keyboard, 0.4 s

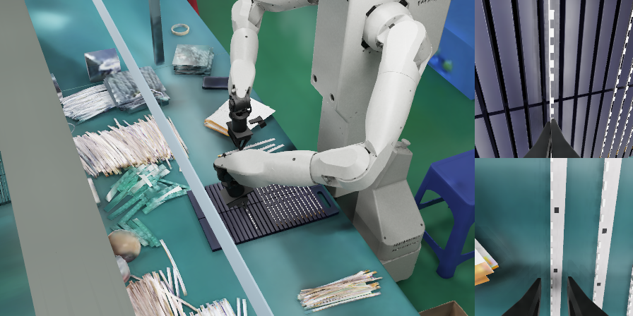R 8 1536 1717, 0 100 0, 42 0 -91, 22. L 23 1520 1395, 30 95 12, 89 -32 33, 1. Camera 1556, 0 68 73, 100 0 0

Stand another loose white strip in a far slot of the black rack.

R> d1 f8 L> d2 f6 x1
